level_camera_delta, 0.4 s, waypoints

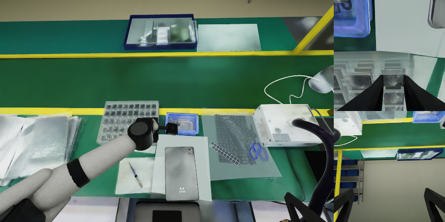R 236 272 -22, 4 61 79, -100 -1 6, 89. L -81 607 200, 0 100 0, -1 0 -100, 25. Camera 652, -2 88 47, 100 3 0

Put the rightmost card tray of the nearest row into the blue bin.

L500489501500500500497
